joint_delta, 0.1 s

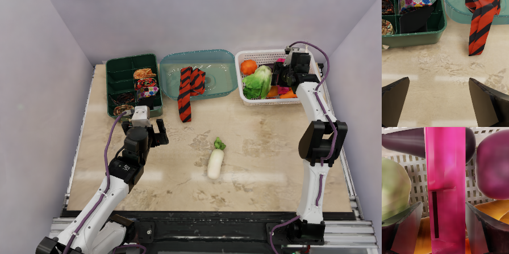R joints -2 147 130 -28 1 1, 637 -334 51, 69 -5 -72, -7 -100 0, 61. L joints -20 69 40 -1 -15 -17, 352 214 160, 87 -4 -48, 2 -99 13, 86. Camera 46 52 921, 38 2 -92, 1 -100 -2

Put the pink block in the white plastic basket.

R500489500502500500503
